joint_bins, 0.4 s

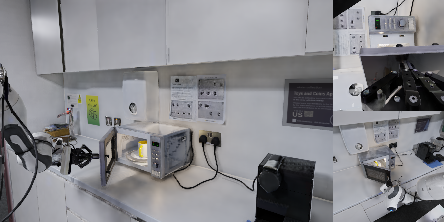R joints -9 -4 43 -143 -108 120 53, 559 161 172, 90 -40 -17, -15 7 -99, 1. Camera -96 -770 551, 80 59 -13, 59 -81 -1

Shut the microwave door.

108 173 108 167 82 122 126 2
